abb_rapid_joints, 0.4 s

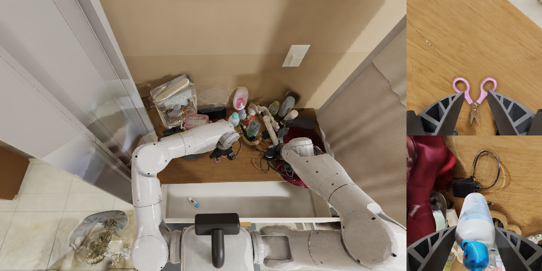R joints -91 62 80 -124 -31 -31 4, 393 -292 143, 41 5 -91, -11 99 0, 46. L joints -24 -84 26 -83 -32 13 -71, 401 -49 45, 0 0 -100, -60 80 0, 40. Camera 48 26 1031, 43 2 -90, 0 -100 -2
T_ROB_R: MoveAbsJ [-91.1,62.1,80.5,-124.4,-30.6,-31.3,4.1], vmax, fine, tool0;
T_ROB_R: g_MoveTo 45.5;
T_ROB_L: MoveAbsJ [-24.0,-83.9,26.1,-83.1,-32.1,13.3,-70.8], vmax, fine, tool0;
T_ROB_L: g_MoveTo 40.2;

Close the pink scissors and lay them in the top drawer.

T_ROB_R: MoveAbsJ [-90.6,61.8,80.3,-124.9,-31.2,-31.1,4.1], vmax, fine, tool0;
T_ROB_R: g_MoveTo 0.0;
T_ROB_L: MoveAbsJ [-23.8,-84.1,26.3,-82.8,-32.0,13.1,-70.7], vmax, fine, tool0;
T_ROB_L: g_MoveTo 40.8;
